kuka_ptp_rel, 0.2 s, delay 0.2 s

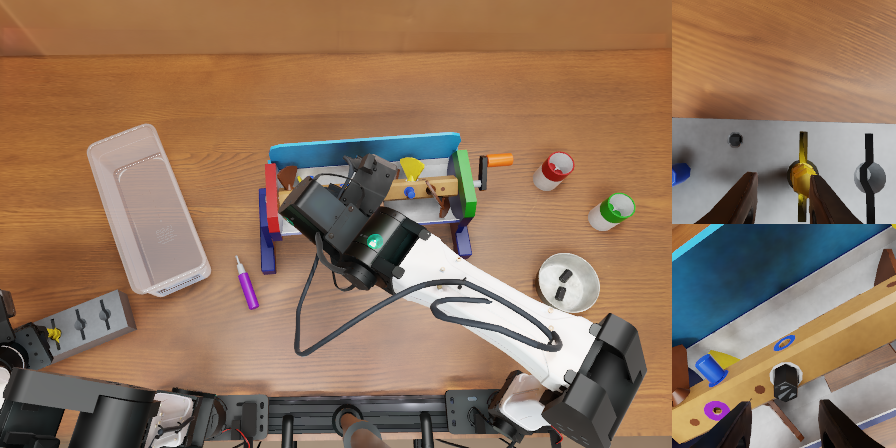R joints 53 95 82 -50 29 72, 309 20 219, 64 4 -77, -32 -89 -32, 36. L joints 79 86 48 -33 25 51, 134 535 94, 48 19 -86, 38 -93 0, 26. Camera 29 40 917, 33 -1 -94, -2 -100 1

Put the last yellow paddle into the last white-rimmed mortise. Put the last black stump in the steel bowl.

R: PTP_REL {A1 0.00, A2 0.00, A3 0.00, A4 -0.01, A5 0.00, A6 0.06}
R: GRIP(35.1)
L: PTP_REL {A1 -0.15, A2 -0.04, A3 0.14, A4 -0.25, A5 -0.27, A6 0.16}
L: GRIP(25.8)
